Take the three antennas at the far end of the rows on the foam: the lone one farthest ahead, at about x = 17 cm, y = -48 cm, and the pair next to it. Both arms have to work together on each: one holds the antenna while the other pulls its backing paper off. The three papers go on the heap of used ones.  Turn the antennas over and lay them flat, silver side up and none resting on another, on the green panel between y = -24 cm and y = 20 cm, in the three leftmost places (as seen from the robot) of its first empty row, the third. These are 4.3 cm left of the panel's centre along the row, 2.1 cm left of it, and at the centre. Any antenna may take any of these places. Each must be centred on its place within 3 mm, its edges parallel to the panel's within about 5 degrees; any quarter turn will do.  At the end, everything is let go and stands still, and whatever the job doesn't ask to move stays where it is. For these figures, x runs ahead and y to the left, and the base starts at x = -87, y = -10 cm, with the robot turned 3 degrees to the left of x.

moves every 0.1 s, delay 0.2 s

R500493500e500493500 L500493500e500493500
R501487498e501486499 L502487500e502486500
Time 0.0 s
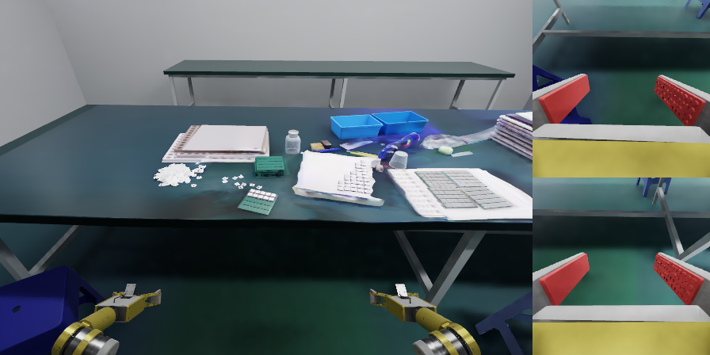C533 R600703381498568574600501501085e610644240 L396703379499568574600502500085e392644238 E500534

R501483498e501482499 L503483500e502482501
R501482499e500482499 L502483500e501482500
R501483499e500482499 L501483500e501482500
R501483499e500482499 L501483500e501482500
R501482499e500482499 L501483500e501482500
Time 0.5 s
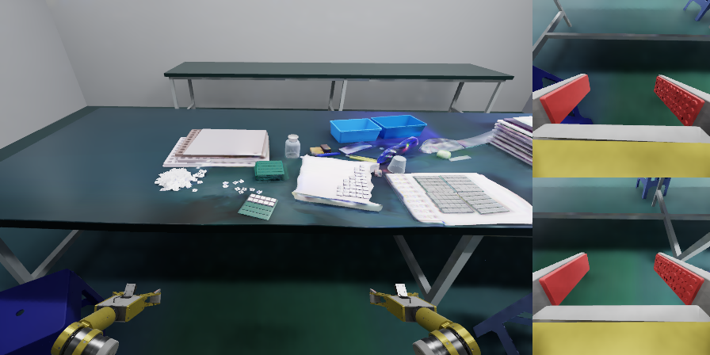C534 R602704378499568574600502500085e610647237 L397705378499568574600502499084e392646236 E500534

R501482499e501482499 L502483500e501482500
R501483499e501482499 L502482500e501482500
R500483499e500482499 L501482500e501482500
R500482499e500482499 L501483500e501482500
R501482499e500482499 L502483500e501482500
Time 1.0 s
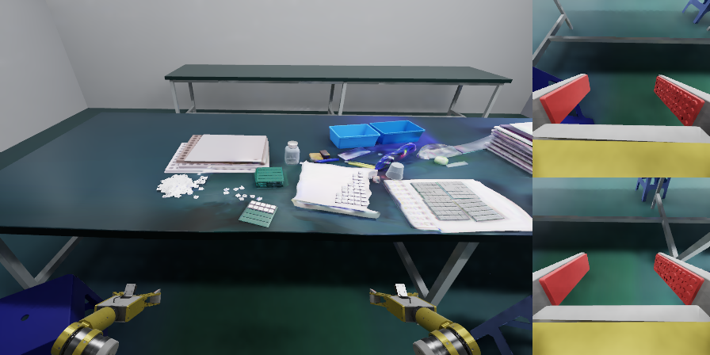C533 R603703377499568574600502500085e610645236 L398703378500568574600502499084e392645236 E500534

R501482499e500482499 L502483499e501482500
R501483499e501482499 L501483499e501482500
R501483499e501482499 L501483500e501482500
R501483499e500482499 L502483500e501482501
R501482499e500482499 L502483500e501482500
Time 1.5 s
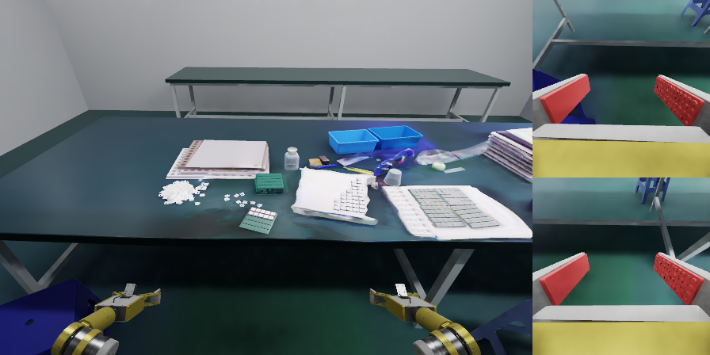C533 R603705378499568574600502500085e611648237 L398706378499568574600502499084e393647237 E500534

R501482498e501482499 L501483500e501482500
R500482499e501482499 L501482500e501482500
R500483499e500482499 L502482500e501482500
R501483499e500481499 L502483500e501482500
R501483499e500481499 L501483500e501482500
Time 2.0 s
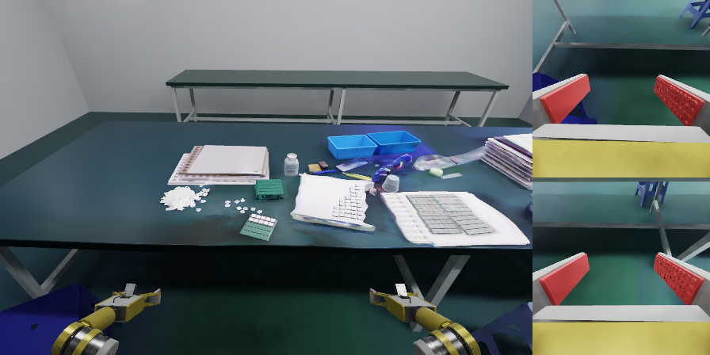C533 R602704382498567574600502501085e611647240 L397705380499568574600502500084e393647239 E500534

R501483499e500482499 L501483500e501482500
R501482499e501482499 L502483500e501482500
R501482499e501482499 L502483499e501482500
R500483499e500482499 L501483499e501482500
R501483499e500482499 L501483500e501482501
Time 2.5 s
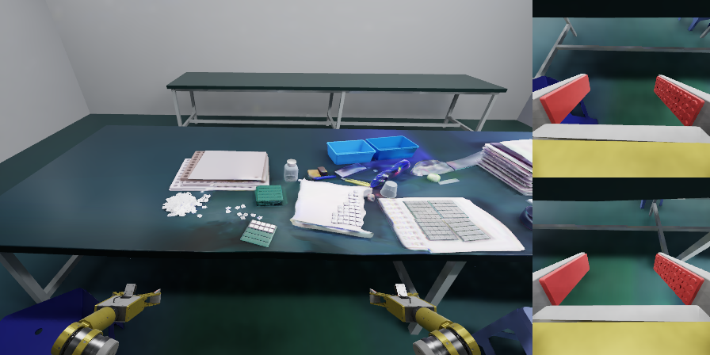C533 R602708384498568574600502501085e612650243 L398708382498568574600502500084e394650241 E500534

R501482499e500482499 L502483500e501482501
R501482499e501482499 L502483500e501482500
R501483498e501482499 L501482500e501482500
R501486499e500485499 L501486500e501485500
R501493499e500492499 L502494500e501492500
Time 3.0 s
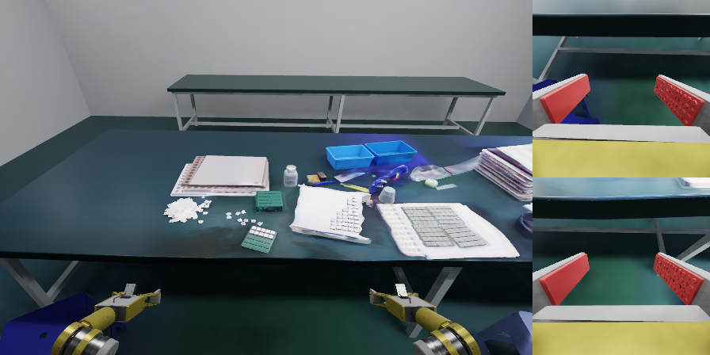C533 R602702377499568574600502499085e609645236 L397702378500568574600502498084e391645237 E500534

R501498499e500498499 L502498500e501498500
Re501500499 Le501500500
Re501500499 Le501500500
Re500500499 Le501500500
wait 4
R498498499499504503460 L504495499500500500460
R497496498498509507460 L507491498500500500460
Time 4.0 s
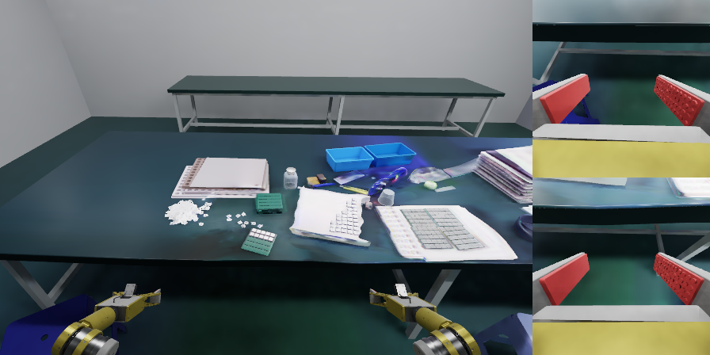C533 R601705379499568574600502500085e608647238 L396705379499568574600502499084e391647238 E500534

R494493498497517513469e483500507 L515482497500500500460
R492491497495524518488e475499511 L520475496500500500460
R490489497495526520506 L524470496500500499478
R488487498495528522505 L525469496500500499491
R489488497495528522500e470494520 L528473498500501499500
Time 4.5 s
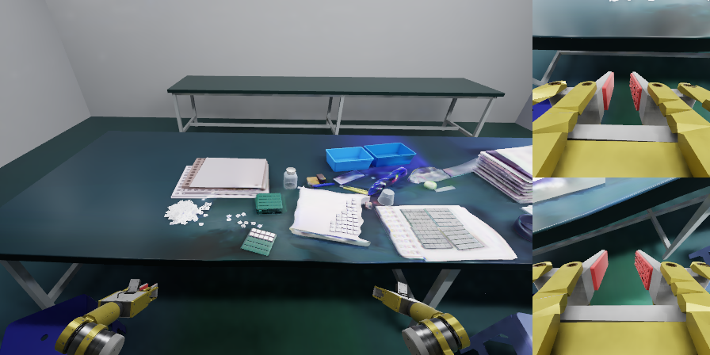C533 R599703377505573568593522470041e599647242 L402697378499568573600502499018e395648238 E500534

R489488497495529522500e480493522 L530477498500502498500e502500508
R490488498495528521500 L534483499499504495500e494499510
R490488497495528521500 L537488499498505494500
R490488497495530520500e483490523 L537489500498505494500
R489488498495531518500e500494522 L538490501498505494500
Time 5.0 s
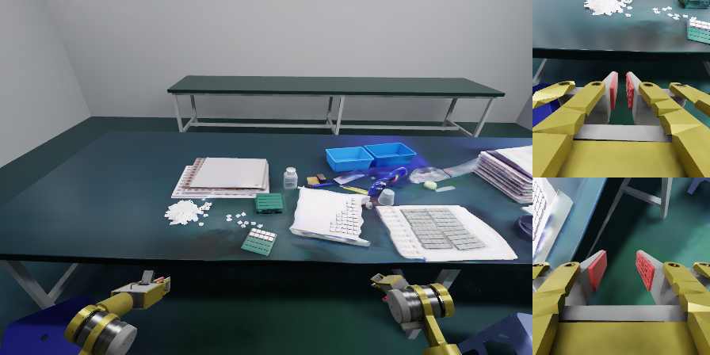C533 R594697375507582556548547426042e581644252 L418686376505569572600497496012e399648242 E500534

R492487498495531515500 L539489501498505493500e495498517
R491487498496531514500 L539490501498505493500e492497518
R490488498496532514500e504493523 L537491501498505494500
R491488497495532514500e506492525 L538490500497505493500
R492488497495531513500 L539489500497505493500
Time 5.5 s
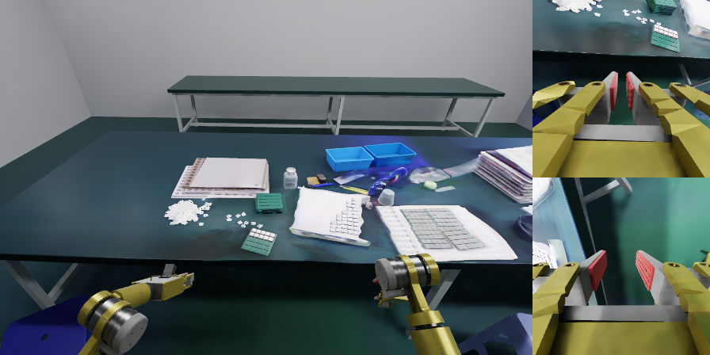C533 R589692372509590543478543413042e576639264 L439681376521570568598484487012e399647249 E500534

R491488498495532514500 L539489501498505493500e498495519
R491488497496532513500e504489522 L538490501498505493500e494495519
R492488497496533511500e506489521 L537491500498505494500
R493488497495533509500 L538490500498505494500
R491488497495534508500 L539489500497505493500e500493519
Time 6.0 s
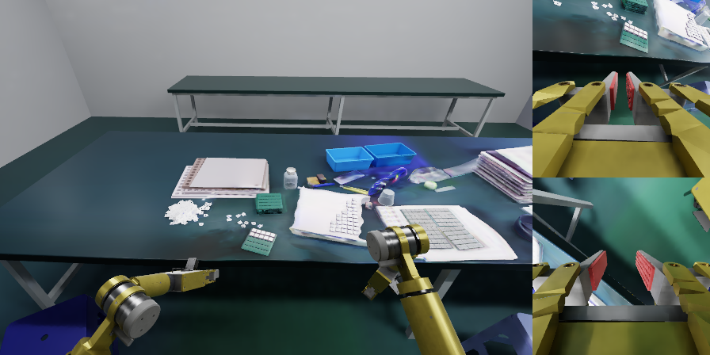C533 R584687370506596528421522442042e576633276 L460677376536570562593471479012e401645258 E500534

R490488497494534507500e503485523 L539490501497505493500e497493521
R491488497494534506500e505484524 L537491501498505494500
R492487498495534505500 L537490500498505493500
R492488497494534506500 L539490500498505493500e501492519
R490489497495533506500e503484518 L536490501498505494500e498491520
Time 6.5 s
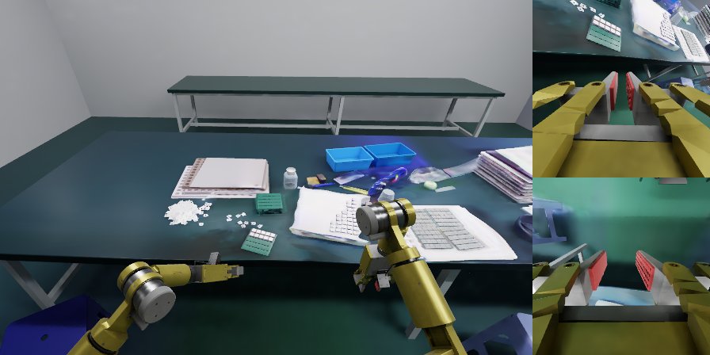C533 R580681367507599513400506504042e576626288 L480672376550568554586458473012e403642267 E500534

R491489498495531505500e504486515 L533491500498505494500
R496492498496522504500 L525492501498503496500
R497494499498513503500 L516495500499502498500
R497497500499506501500 L508497500e492496508
R499498501e507501502 L502499500e489497506
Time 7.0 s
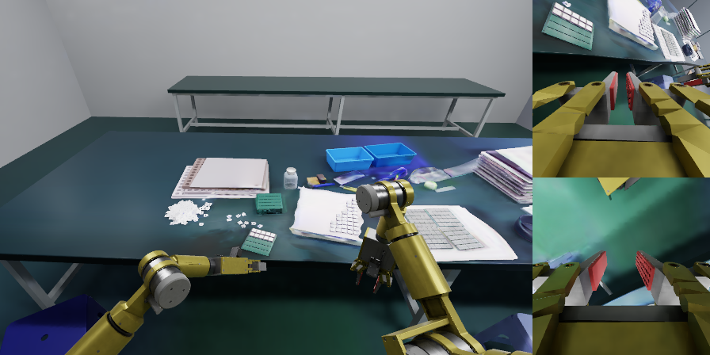C533 R576677366501600501416500554042e576618295 L497668377561564548579448468012e405639274 E500534

Re508502501
hold
hold
B504497501
B507493503
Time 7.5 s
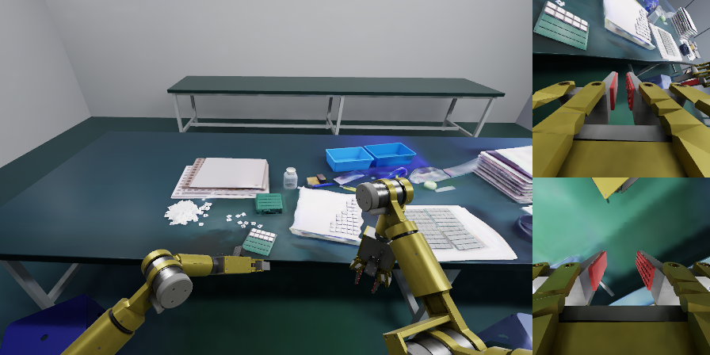C533 R575676366500600501418500557042e577618297 L499667376562563547579447467012e404638276 E500534

B511490505
B513487506
B514486506
B514486506
B514486506
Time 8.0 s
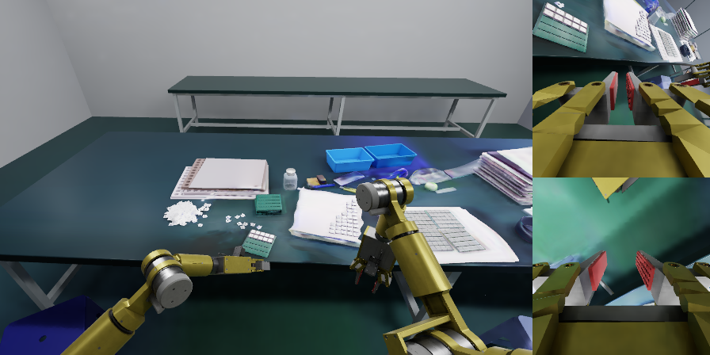C533 R577674368500600501417500556042e579616299 L501665378561563547579447468012e406636277 E500534

B514486506
B514486506
B514486507
B514486507
B514486507
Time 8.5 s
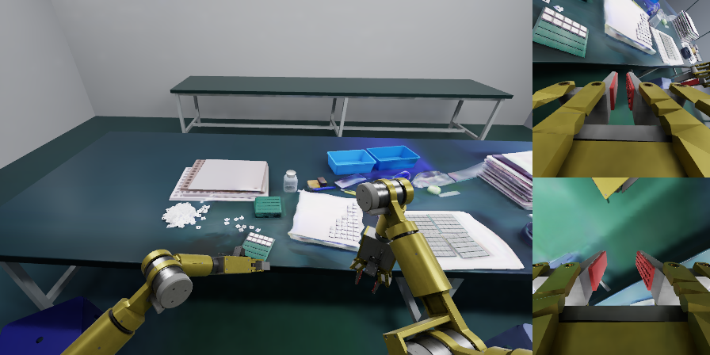C534 R572676364500600501418500557042e574618294 L496668375562563547578447467012e400638275 E500534

B514486507
B514486507
B514486506
B514486506
B514486506
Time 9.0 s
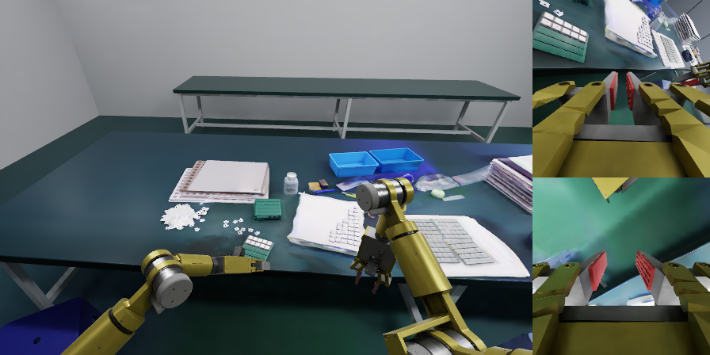C533 R577674366500600501418500557043e579616297 L501666377562563547578447467012e405637277 E500534

B514486507
B514486507
B514486507
B514486507
B514486506
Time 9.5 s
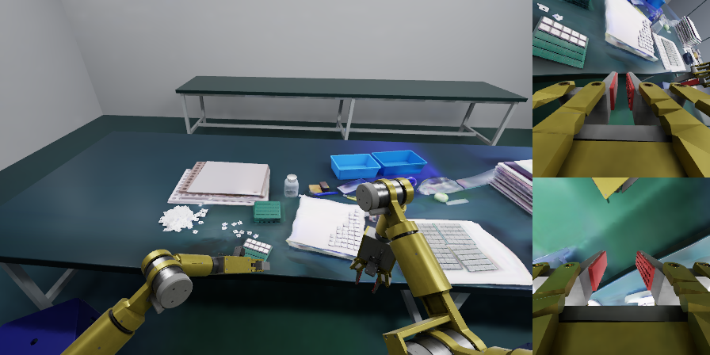C534 R576676366500600501418500557043e578618297 L500668377562563547578447467012e405639277 E500534

B514486506
B514486506
B514486507
B514486507
B514486507
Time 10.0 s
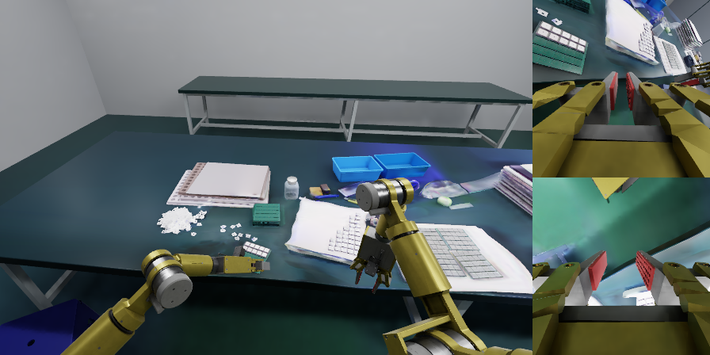C533 R574676367500600501417500555043e577618297 L498668376561563548579447469012e404638274 E500534

B514486507
B514486506
B514486506
B514486506
B514485507
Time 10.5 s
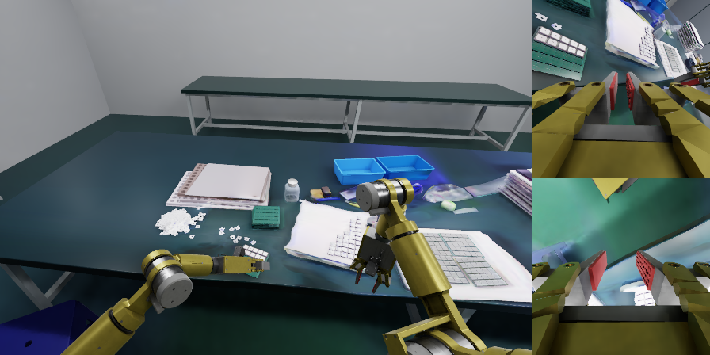C533 R572673369500600501418500557043e574615300 L496664380562563547578447467012e400635280 E500534

B514485507
B514485507
B515486506
B515486506
B514486506
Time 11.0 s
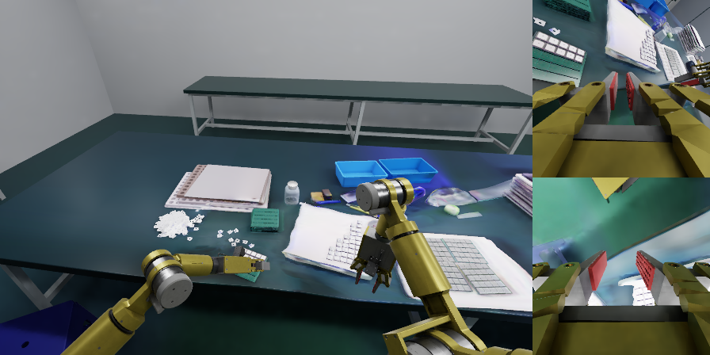C533 R577674366500600501418500557043e578616297 L501666377562563547578447467012e405636278 E500534

B514486507
B514486507
B514486507
B514486507
B514486507
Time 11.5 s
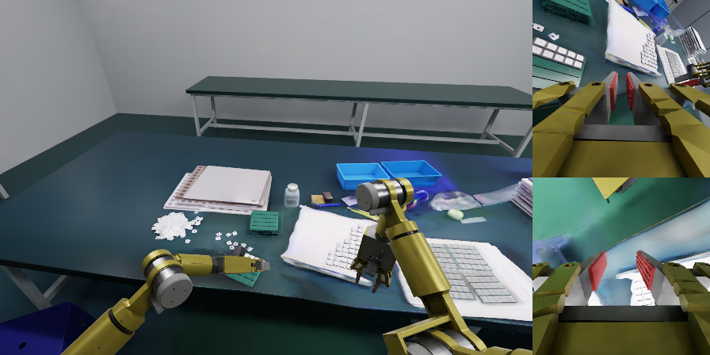C534 R574676366500600501418500557043e576618296 L498667377562563547578447467012e403638277 E500534

B514486506
B514486506
B514486506
B514486507
B514486507
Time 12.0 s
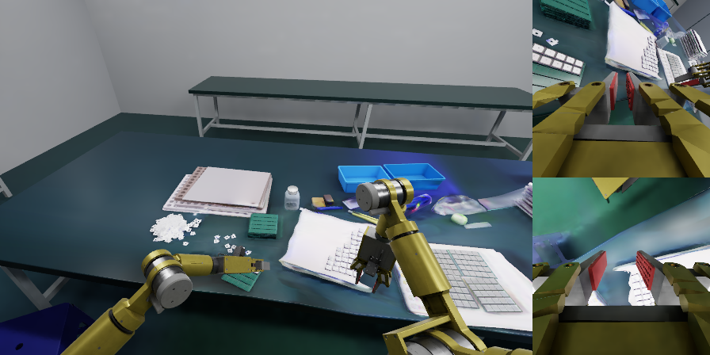C534 R578670365500600501417500556043e580612296 L502661376562563547579447468012e407632275 E500534

B514486507
B514486507
B514485506
B514485506
B514485506
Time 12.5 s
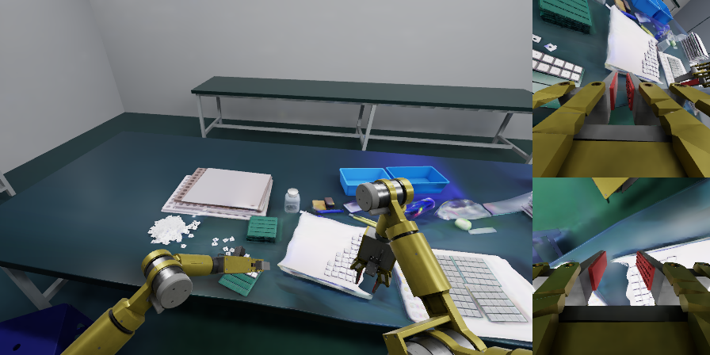C533 R576674368500600501418500557043e577616298 L500665379562563547578447467012e404636279 E500534

B514486507
B514486507
B514486507
B514486507
B514486506
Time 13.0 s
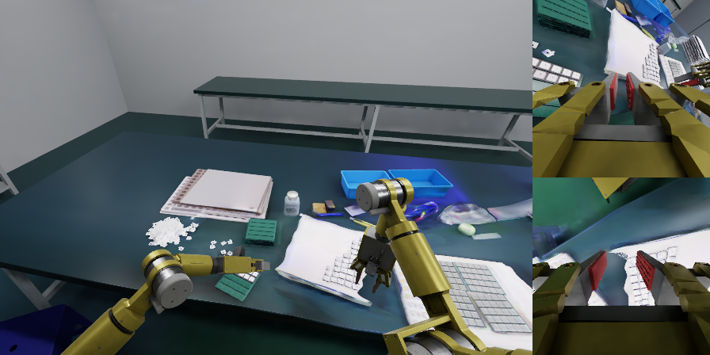C533 R576671365500600501418500557043e578613296 L500663376562563547578447467012e404633277 E500534

B514486506
B514486506
B514486507
B514486507
B514486507
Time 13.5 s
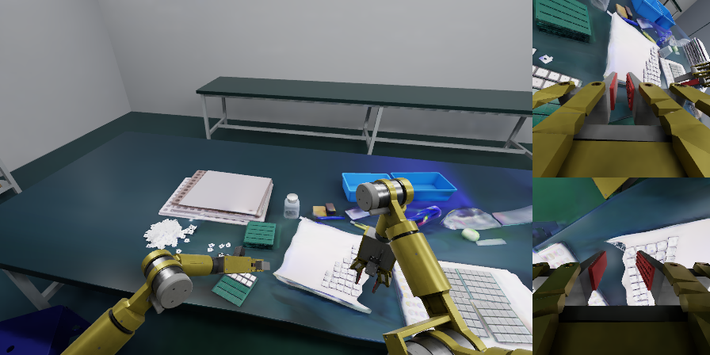C534 R576678367500600501418500557043e578619298 L500669378562563547578447467012e405640278 E500534

B514486507
B513486506
B513486506
B513485506
B514485507
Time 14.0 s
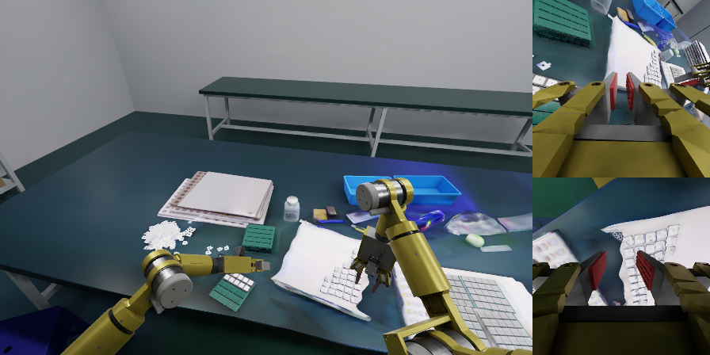C533 R574678365500600501418500557043e575619296 L498669376562563546578447467012e402640277 E500534

B514485507
B514486507
B514486507
B514486506
B514486506
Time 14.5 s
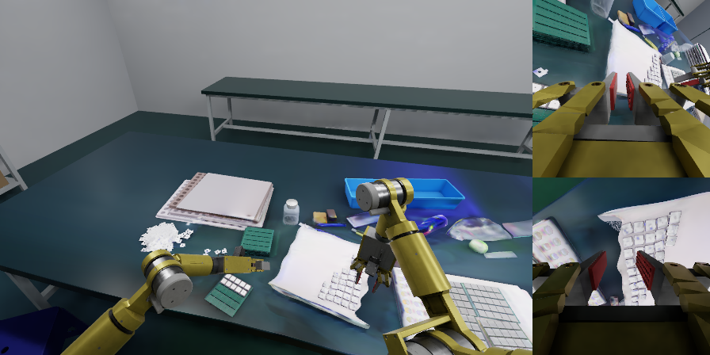C534 R577676363500600501418500557043e579618294 L501667375562563547578447467012e405638275 E500534

B514486506
B514486507
B514486507
B514486507
B514486506
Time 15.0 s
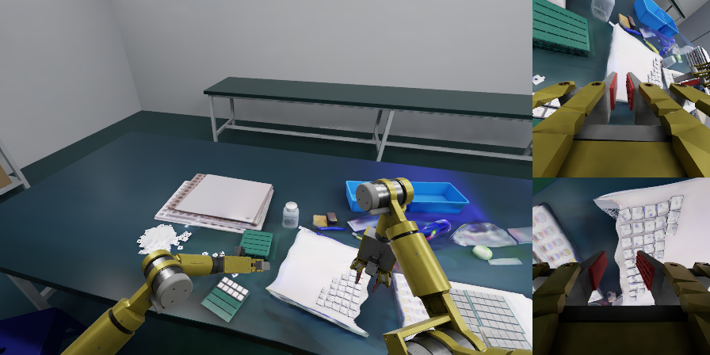C533 R578679366500600501418500557043e580621296 L502671377562563547578447467012e406641277 E500534

B514486506
B514486506
B514485507
B513485507
B513485507
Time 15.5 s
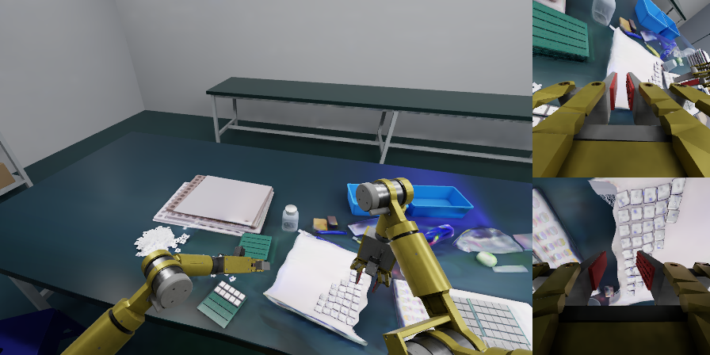C533 R576675369500600501416500554043e580617299 L500666377560563549579447470012e407637274 E500534

B514486507
B514486507
B514486506
B514486506
B514486506
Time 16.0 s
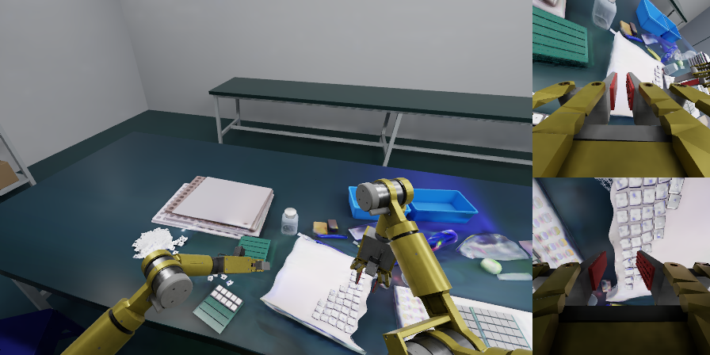C533 R577675365500600501417500556043e579617295 L501667375561563548579447468012e406638274 E500534

B514486507
B514486507
B513486507
B513485506
B513485506
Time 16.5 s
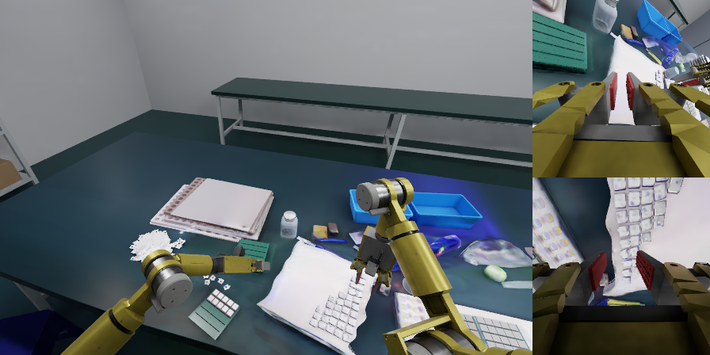C534 R576677365500600501418500557043e577619296 L500668377562563546578447467012e404639277 E500534

B514485507
B514486507
B514486507
B514486506
B514486506
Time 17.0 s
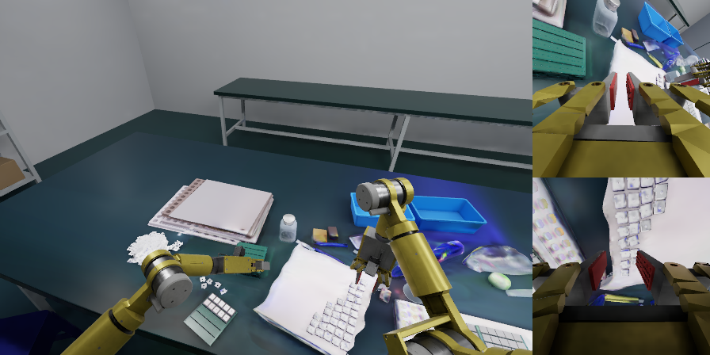C533 R576674369500600501418500557043e577616299 L500666380562563547578447467012e404636280 E500534

B514486506
B514486507
B514486507
B514485507
B513485506
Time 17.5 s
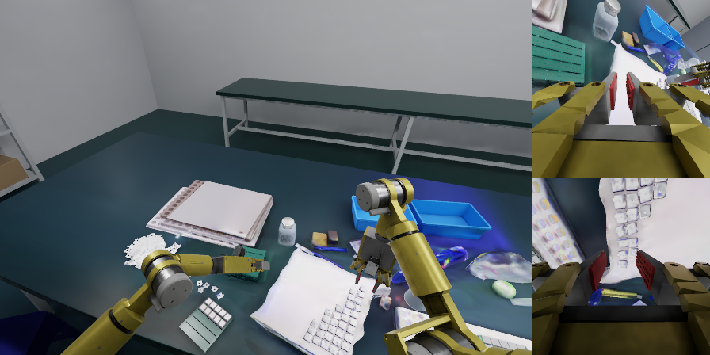C533 R575673368500600501418500557043e577615298 L499664378562563547578447467012e403635278 E500534

B513485506
B513486506
B514486506
B514486507
B514486507
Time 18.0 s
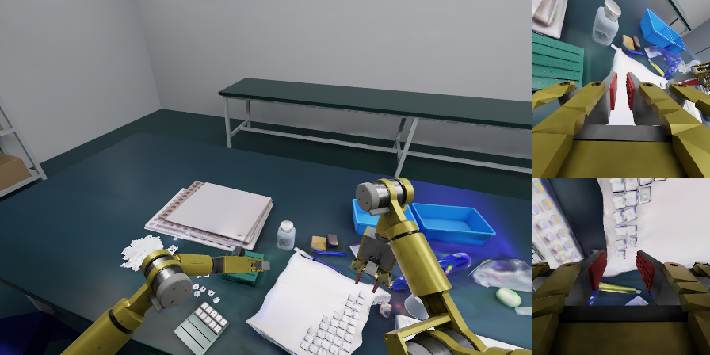C533 R580676365500600501418500557043e582618295 L504668375562563547578447467012e409638275 E500534

B514486507
B514486507
B514486507
B514485506
B513485506
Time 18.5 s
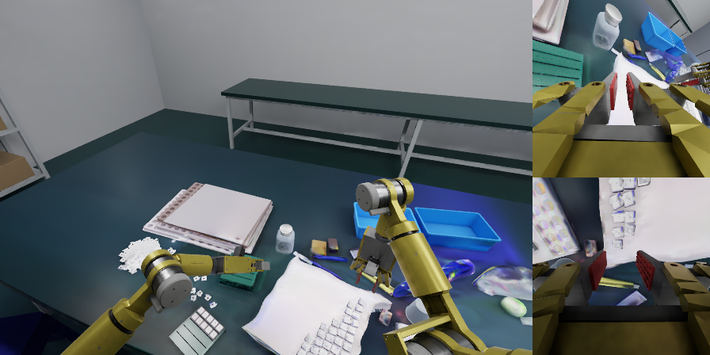C533 R576675367500600501417500556043e579617298 L500667377561563547579447468012e405637276 E500534

B513485506
B513486507
B510489505
B507493503
B503496502
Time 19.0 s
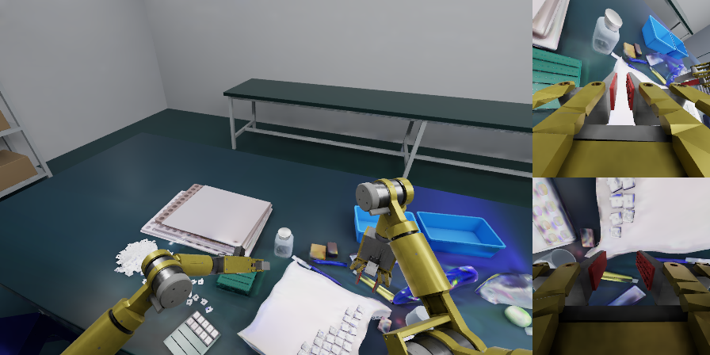C532 R578674367500600501418500557043e579616298 L502665378562563547578447467012e406636278 E500534

hold
hold
hold
R500503497
R499506495500501500500
R498513490500502501500
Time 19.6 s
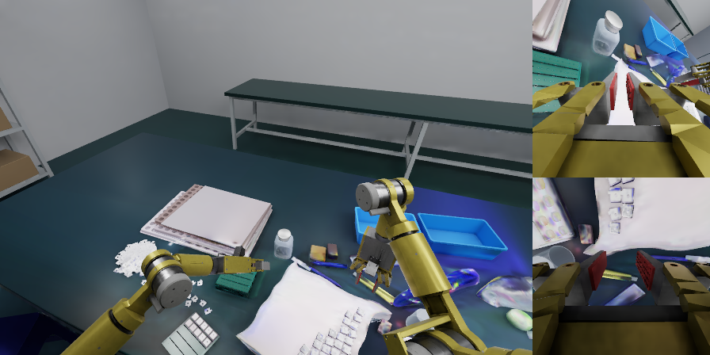C533 R575675367500600501417500557043e578618298 L499667378562563547579447468012e404637278 E500534

R497518486500503501500e514518487
R497520485500503500500e518519486
R499521486500501499500
R499520489
R499517493499501500500
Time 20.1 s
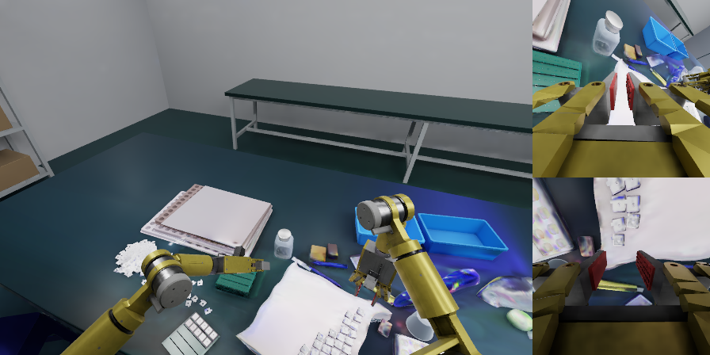C533 R574684361499600501420499560043e581625292 L499667378562563547579447468012e404637278 E500534

R500511497e519506499
R500507499e524505501
R504503500
hold
hold
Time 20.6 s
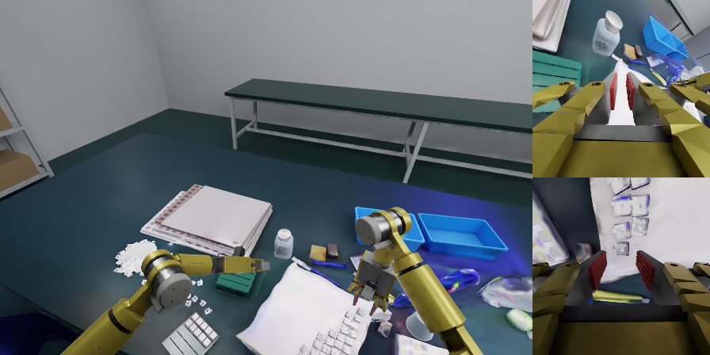C533 R574690359499600500421500561043e587628290 L499667378562563547579447468012e404637278 E500534

hold
R500500500
R500501501
R499503501e515501502
R500504501e519501502
R503504501
R501503501
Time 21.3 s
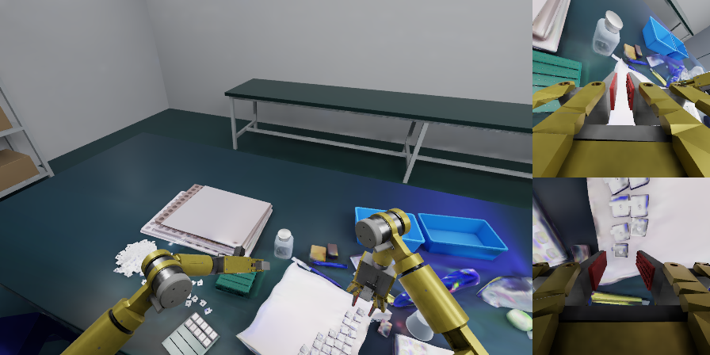C533 R573692359499600500421499561043e590629290 L499667378562563547579447468012e404637278 E500534

R500502500
Re515500502
Re515500502
R503500501
hold
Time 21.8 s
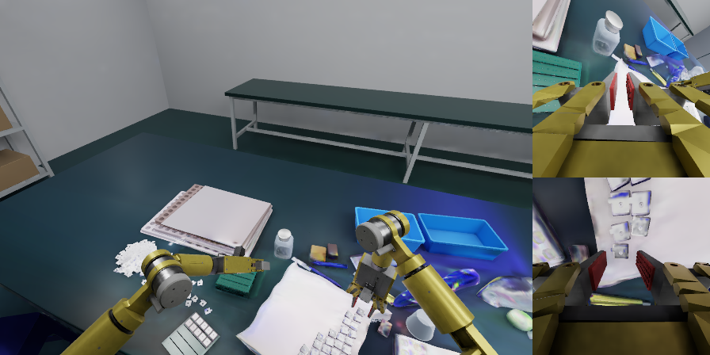C533 R573693359499600500421499561043e595629291 L499667378562563547579447468012e404637278 E500534

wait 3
R500499500
R500498500
hold
R500498500e511499502
R500498500e513499502
R503498500
R501498500501499500471
R500499500501499500471
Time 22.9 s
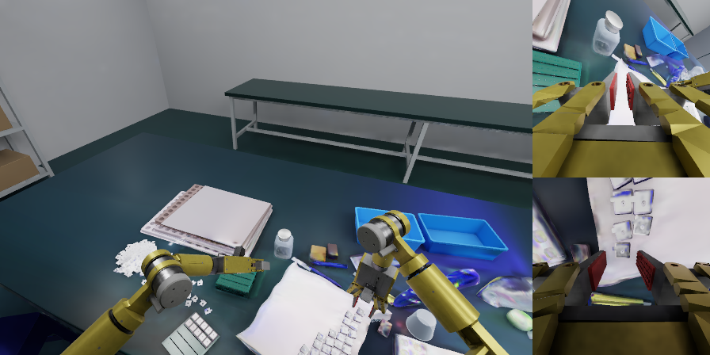C533 R574693359500600500421500561043e598628292 L499667378562563547579447468012e404637278 E500534

R500499500500500500480
hold
hold
hold
R500500500500500500506
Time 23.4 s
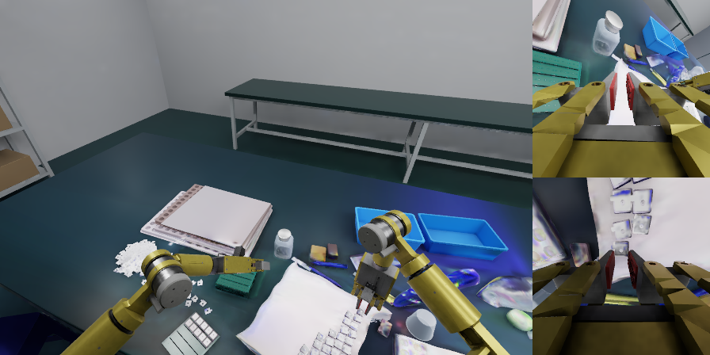C533 R574692359499600501420499560019e599628292 L499667378562563547579447468012e404637278 E500534

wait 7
R500498500500500500490
R500498501
R501495502
R502491503 Le490497505
R501484504e507493508 Le488496506
R499477504500501502490e507491510 L500500500
R487478510501504506490
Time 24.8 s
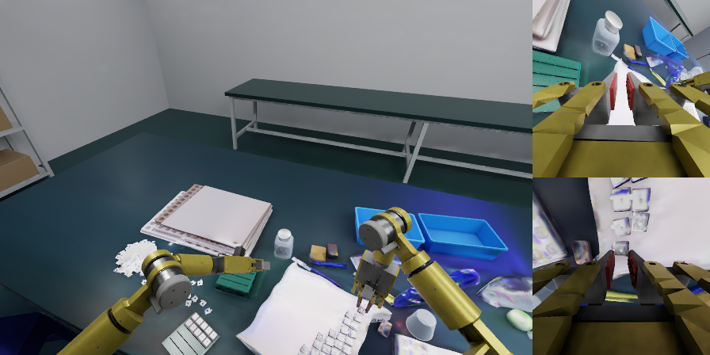C533 R574690360499600500420499561019e599627293 L499667378562563547579447468012e402637279 E500534

R475480514502506510490
R464485518502507515490
R458490521502509518490 Le490497505
R455490522502510519490 L501500500e490497505
R455490523502510519490e498499500
